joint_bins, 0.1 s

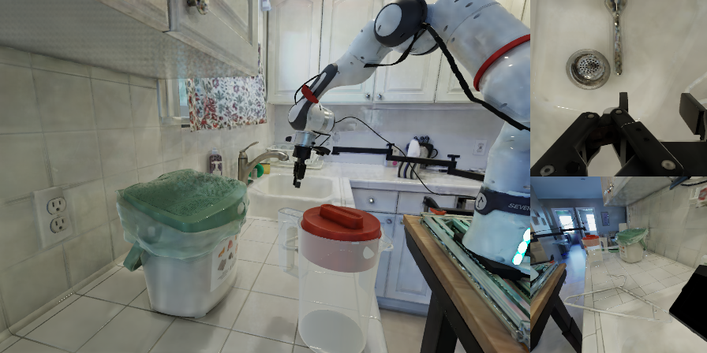R joints -47 43 4 -97 13 139 -70, 502 -449 93, 11 12 -99, -27 96 8, 53. Camera 390 622 370, 22 -95 -22, -97 -23 1

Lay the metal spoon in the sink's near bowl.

128 128 128 128 128 128 128 152
